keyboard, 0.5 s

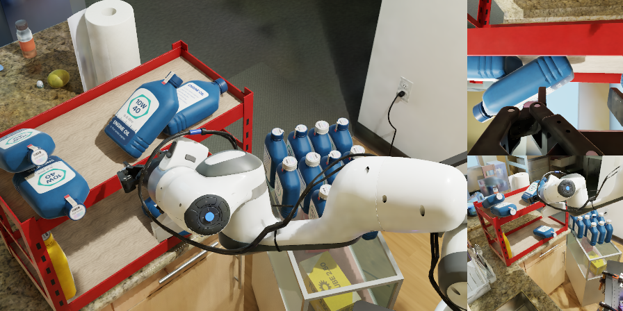R -185 882 843, -43 45 78, -86 4 -50, 66. Camera 1315, 0 72 70, 100 0 0

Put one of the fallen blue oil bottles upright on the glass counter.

> a107 r42 s44 k1 q9 l1 x1
